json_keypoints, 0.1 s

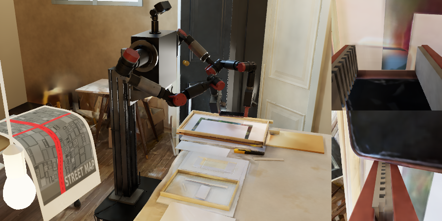R 387 181 85, 6 53 -85, 5 -85 -53, 0. L 556 192 87, -5 -1 -100, 6 -100 0, 39. Base. Head 0 58. Camera 799 -1890 853, -32 88 -34, 94 34 0
{"right": {"points": [380.3, 117.2, 186.5, 386.7, 189.4, 90.4, 387.7, 172.5, 79.8]}, "left": {"points": [562.5, 192.7, 207.3, 558.3, 162.1, 87.6, 554.7, 221.5, 87.3]}, "base": [0.0, 0.0, 0.000], "head": [0.000, 1.012]}

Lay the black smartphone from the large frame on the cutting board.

{"right": {"points": [380.3, 117.1, 186.4, 386.7, 189.3, 90.3, 387.7, 172.4, 79.7]}, "left": {"points": [562.6, 193.1, 207.1, 558.4, 162.4, 87.3, 554.6, 222.2, 87.1]}, "base": [0.0, -10.3, 0.000]}
